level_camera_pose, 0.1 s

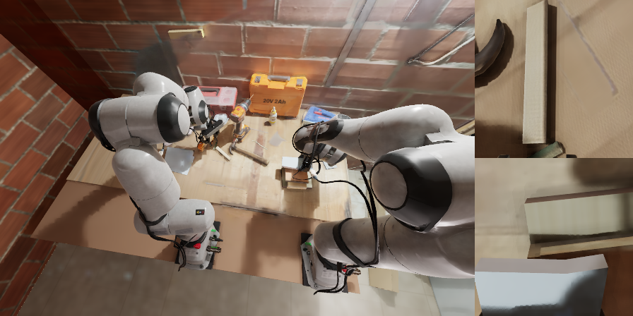R 266 845 451, -23 97 3, -19 -1 -98, 68. L -203 862 626, 12 98 -12, -72 0 -70, 41. Camera 929, -6 86 51, 100 7 0
R566711363477597503481499402068 L449716407512598488428500430041

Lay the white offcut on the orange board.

R568713351474597503488500401027 L449716407512598488428500430040
